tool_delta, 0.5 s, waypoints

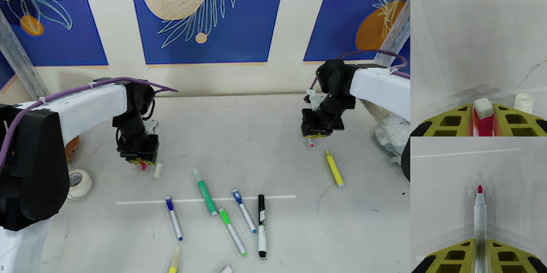R 316 530 503, -5 97 22, 100 5 0, 8. L -168 537 407, 4 100 4, 100 -3 -8, 14. Camera 560, 0 73 68, 100 0 0

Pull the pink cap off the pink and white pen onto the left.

R502514513494502501492 L483494510504493499486
